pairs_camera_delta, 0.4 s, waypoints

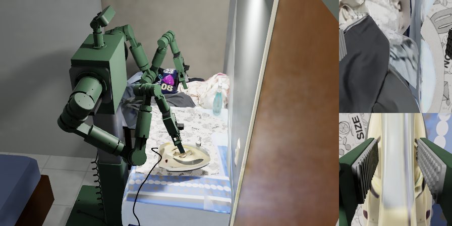R 58 165 1749, 34 77 54, 5 56 -83, 36. L 107 -174 2293, 30 81 50, -11 56 -82, 85. Camera 1283, 0 -83 -56

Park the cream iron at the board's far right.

R: position x=+14 y=+67 z=-96 rotation rx=-0.1 ry=+6.5 rz=+4.1 grip=-36
